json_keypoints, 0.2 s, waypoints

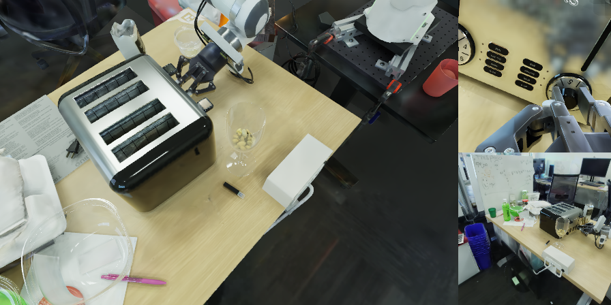R 621 -246 54, 96 8 -25, 17 -92 35, 23. Camera 831 204 632, -30 -34 -89, -75 66 1
{"arm": {"points": [505.0, -255.6, 83.8, 617.1, -226.1, 46.2, 624.3, -265.7, 61.1]}}

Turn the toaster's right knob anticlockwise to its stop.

{"arm": {"points": [505.9, -255.6, 89.7, 617.4, -240.0, 47.0, 623.0, -252.7, 61.7]}}
